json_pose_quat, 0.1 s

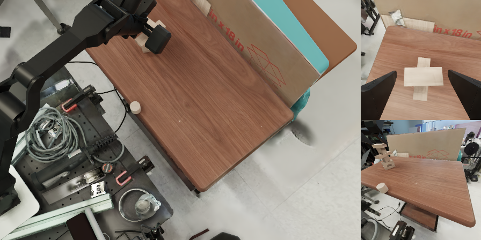R 560 150 142, 56 15 -81, 26 -97 0, 80. Camera 317 -337 1115, 16 22 -96, 82 -58 0
{"arm": {"position": [0.560, 0.150, 0.142], "rotation": [0.042, -0.944, -0.125, -0.302], "gripper": 0.080}}

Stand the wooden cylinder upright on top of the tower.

{"arm": {"position": [0.548, 0.140, 0.172], "rotation": [0.042, -0.944, -0.122, -0.303], "gripper": 0.081}}
